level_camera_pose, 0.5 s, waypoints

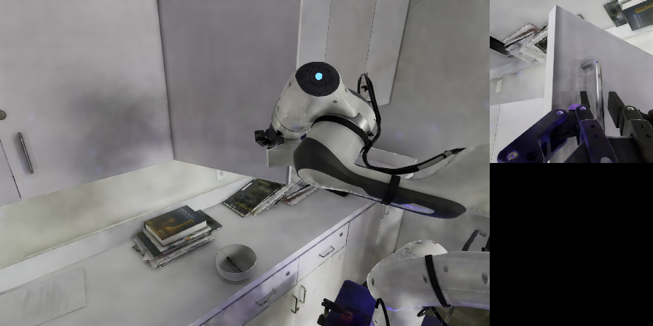R 84 252 735, -10 62 78, -99 1 -13, 26. Camera 859, 0 38 92, 100 0 0
R521563434490562578401501487026

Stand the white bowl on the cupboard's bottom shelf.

R524565426486563576402500482026
